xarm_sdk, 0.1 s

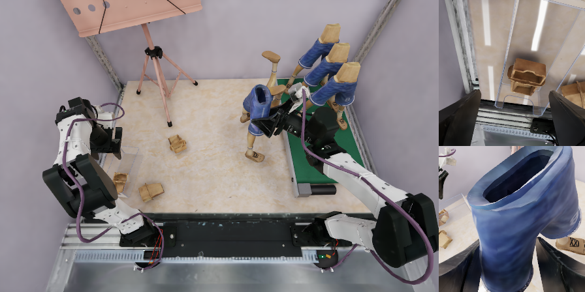R 328 -90 276, 59 81 5, 79 -56 -27, 59. L 269 462 131, 18 12 -98, 7 -99 -10, 76. Camera -117 19 860, 50 3 -87, 0 -100 -4
right.set_servo_cartesian([327.7, -90.1, 275.8, -79.3, -74.3, -46.4])
right.set_gripper_position(540)
left.set_servo_cartesian([268.9, 462.1, 130.6, -173.9, -10.7, 2.9])
left.set_gripper_position(697)

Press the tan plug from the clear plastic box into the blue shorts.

right.set_servo_cartesian([324.6, -94.2, 230.4, -93.7, -74.9, -32.2])
right.set_gripper_position(166)
left.set_servo_cartesian([245.7, 450.2, 116.1, -177.4, -4.8, 0.6])
left.set_gripper_position(694)
